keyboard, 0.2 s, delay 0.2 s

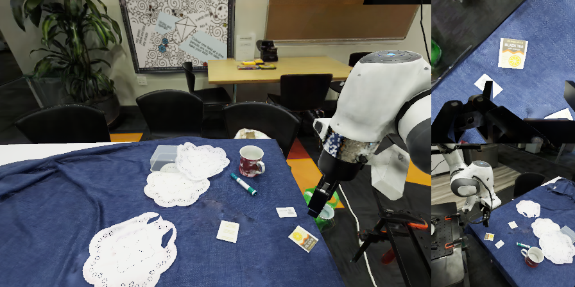R 248 411 341, -2 100 4, -67 1 -74, 82. Camera 579, -1 56 83, 100 2 0

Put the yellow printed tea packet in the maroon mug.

> d6 f26 s3 e1
